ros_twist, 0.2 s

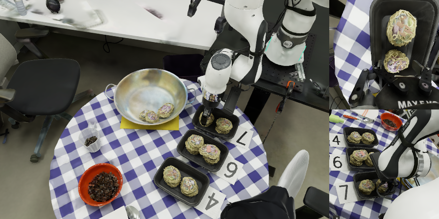R 385 -194 40, 0 0 -100, 100 5 0, 85. Camera 1042 -60 958, -53 -28 -80, -47 88 0

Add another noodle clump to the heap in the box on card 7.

twist: {linear: {x: 0.000, y: -0.002, z: 0.004}, angular: {x: 0.00, y: 0.00, z: 0.00}}
gripper: {position: 0.085}
